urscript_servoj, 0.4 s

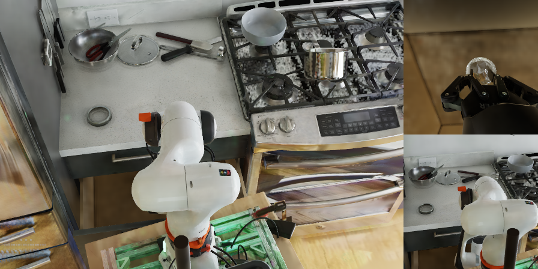R joints -12 100 3 -94 9 195 -11, 361 -79 -433, 0 -1 -100, 21 98 0, 49. Camera -626 161 1381, 59 -19 -78, -30 -95 0
servoj([-0.2179, 1.7468, 0.0464, -1.6345, 0.1644, 3.4024, -0.1842])
rq_move(115)

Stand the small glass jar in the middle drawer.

servoj([-0.2153, 1.7488, 0.0469, -1.6325, 0.1657, 3.3971, -0.1831])
rq_move(185)
